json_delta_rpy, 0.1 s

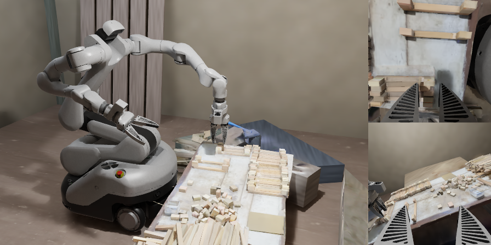R 340 -268 224, 92 1 -40, -12 -94 -31, 119. L 583 94 78, -1 10 -99, -99 -13 -1, 48. Camera 1011 -1675 849, -32 88 -34, 94 34 0

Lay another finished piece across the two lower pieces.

{"left": {"position": {"x": -0.8, "y": -0.1, "z": -9.8}, "grip": 0.42}}
